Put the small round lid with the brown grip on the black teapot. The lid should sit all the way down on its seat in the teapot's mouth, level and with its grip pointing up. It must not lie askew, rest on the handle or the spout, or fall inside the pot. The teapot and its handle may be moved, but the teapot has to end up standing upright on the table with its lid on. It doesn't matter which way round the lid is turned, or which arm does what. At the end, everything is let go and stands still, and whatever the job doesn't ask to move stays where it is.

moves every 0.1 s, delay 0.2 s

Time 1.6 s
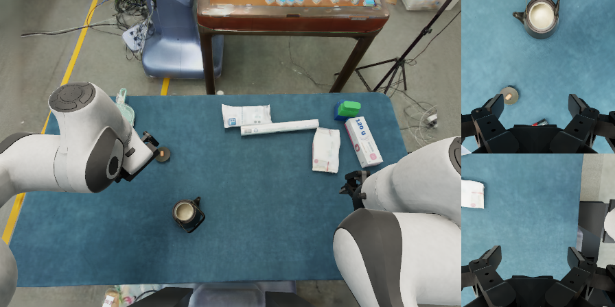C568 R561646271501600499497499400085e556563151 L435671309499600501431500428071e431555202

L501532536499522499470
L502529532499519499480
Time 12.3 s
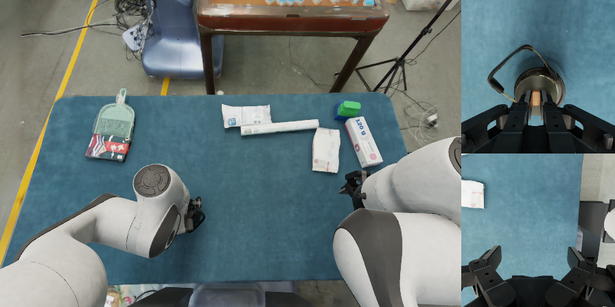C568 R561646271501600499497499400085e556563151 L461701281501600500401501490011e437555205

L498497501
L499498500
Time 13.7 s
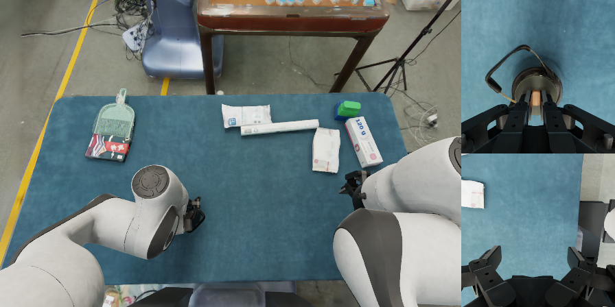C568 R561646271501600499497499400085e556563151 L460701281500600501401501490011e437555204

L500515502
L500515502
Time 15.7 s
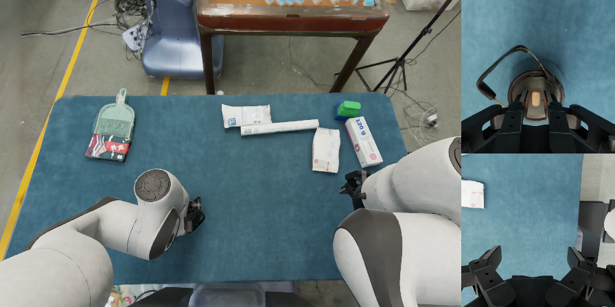C568 R561646271501600499497499400085e556563151 L460706281500600501401501490030e438556209

hold
hold
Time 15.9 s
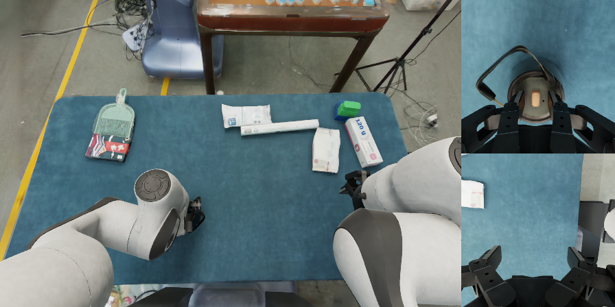C568 R561646271501600499497499400085e556563151 L460706281500600501401501490031e438556209

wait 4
L500491501
L500483501
L500465500500500500540
L500449499500500500540
L500437498500500500540
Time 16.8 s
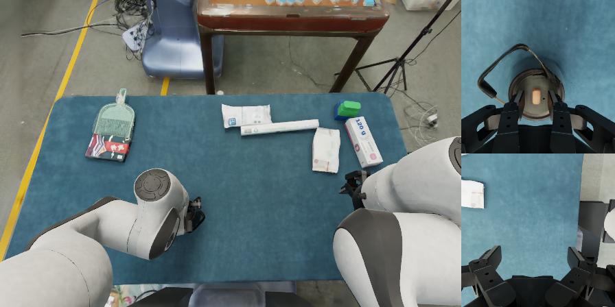C568 R561646271501600499497499400085e556563151 L460704282500600501401501490034e437556207

L499431496500500500540
L499439494500500500532
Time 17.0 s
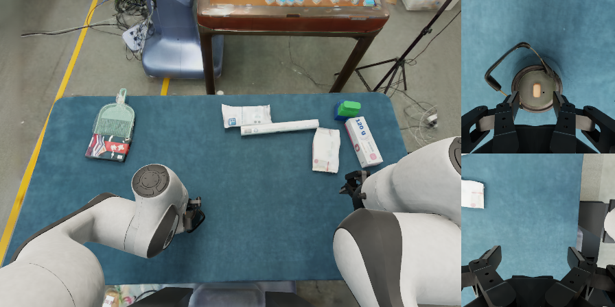C568 R561646271501600499497499400085e556563151 L460697283500600501401500490053e436555200

L499450492500500499522
L499469492499500499513
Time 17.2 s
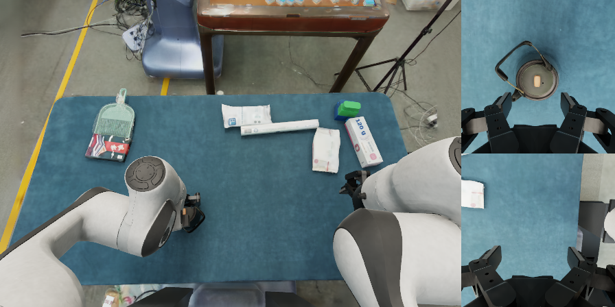C568 R561646271501600499497499400085e556563151 L460687283500600502401500490072e434554192

L500484492
L500494492
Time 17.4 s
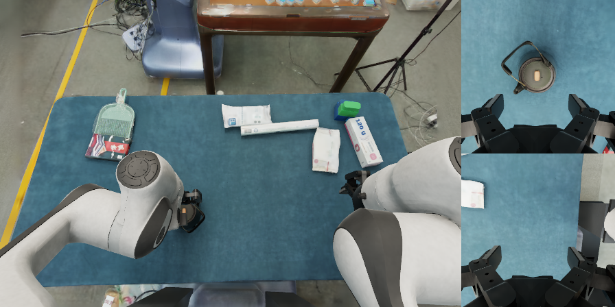C568 R561646271501600499497499400085e556563151 L460682283500600503401500490083e432554187

L500498493
L500499493
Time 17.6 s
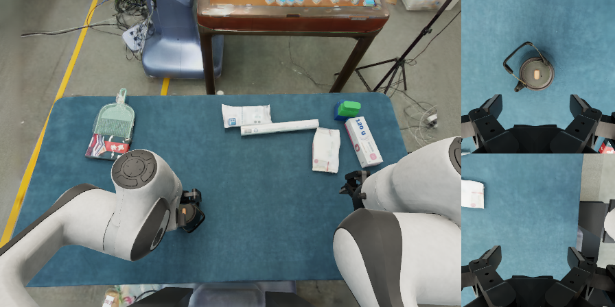C568 R561646271501600499497499400085e556563151 L460680283500600504401500490085e432555184

L501499494
L501498495
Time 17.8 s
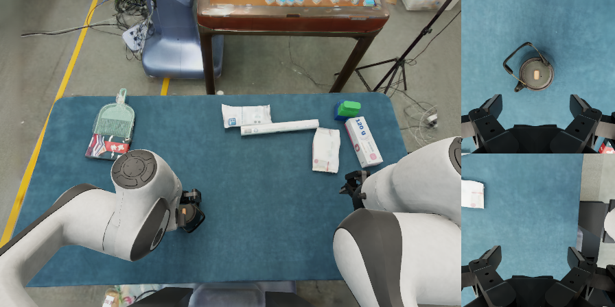C568 R561646271501600499497499400085e556563151 L459680282500600503401500490085e432555184

L502498497
L502497498
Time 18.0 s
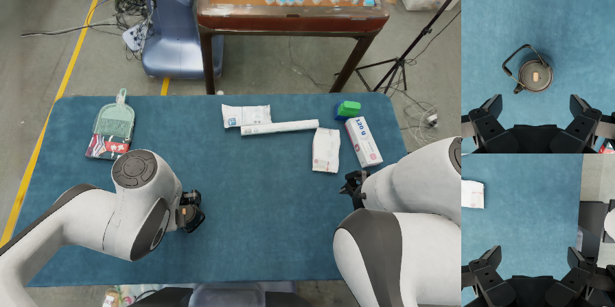C568 R561646271501600499497499400085e556563151 L459680282499600502401500490085e432555184

L502498499
L502498500
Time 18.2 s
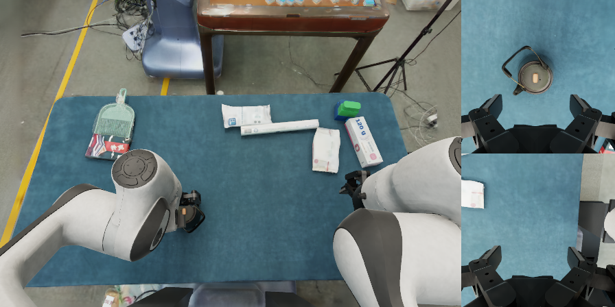C568 R561646271501600499497499400085e556563151 L459680281500600501401500489085e432555184

hold
hold
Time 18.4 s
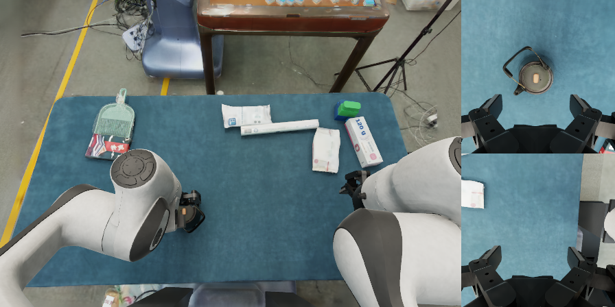C568 R561646271501600499497499400085e556563151 L460679281500600501401500489085e431555183

hold
hold
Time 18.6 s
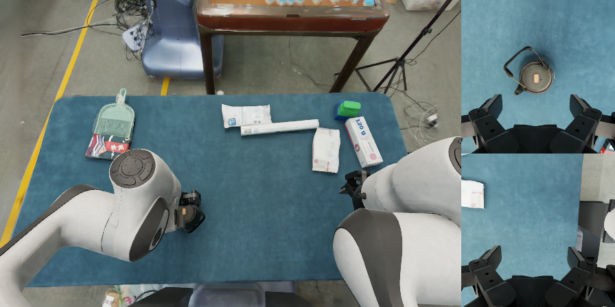C568 R561646271501600499497499400085e556563151 L460679281501600501401501490085e431555183

hold
hold
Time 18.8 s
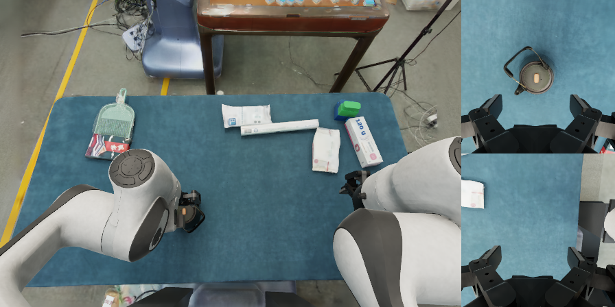C568 R561646271501600499497499400085e556563151 L460679281501600501401501490085e431555183

hold
hold
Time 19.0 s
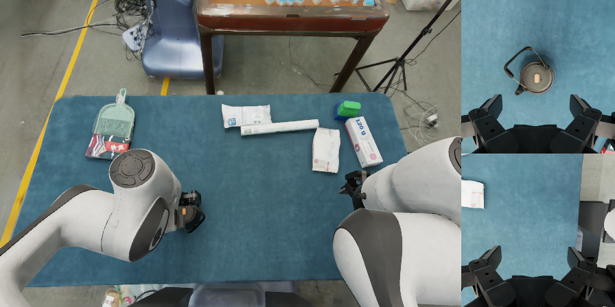C568 R561646271501600499497499400085e556563151 L460679281501600501401501490085e431555183

hold
hold
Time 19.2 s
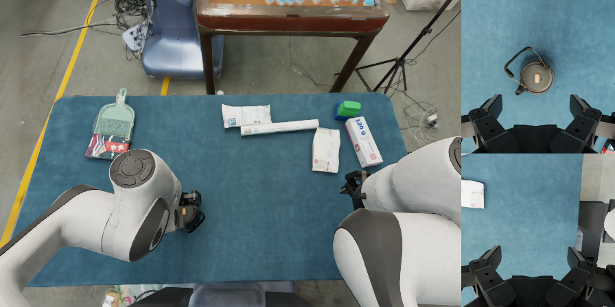C568 R561646271501600499497499400085e556563151 L460679281501600501401501490085e431555183

hold
hold
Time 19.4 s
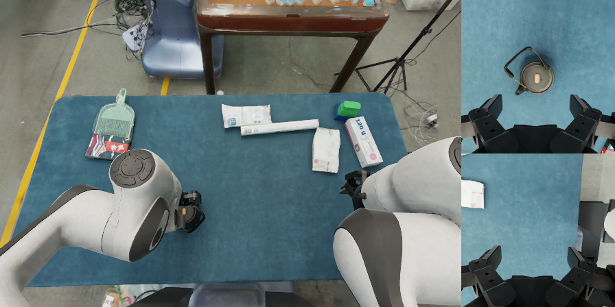C568 R561646271501600499497499400085e556563151 L460679281501600501401501490085e431555183

hold
hold
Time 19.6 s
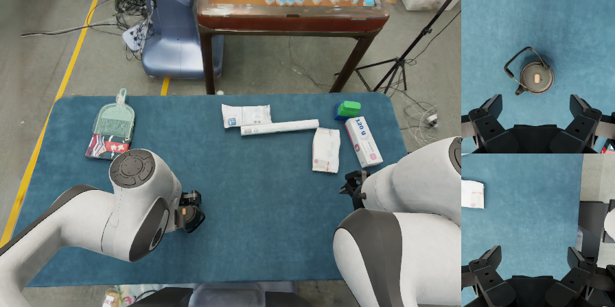C568 R561646271501600499497499400085e556563151 L460679281501600501401501490085e431555183

hold
hold
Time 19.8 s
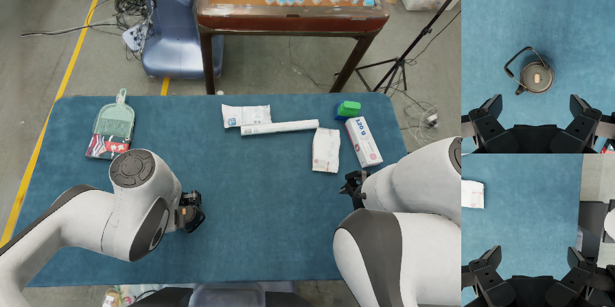C568 R561646271501600499497499400085e556563151 L460679281501600501401501490085e431555183

done
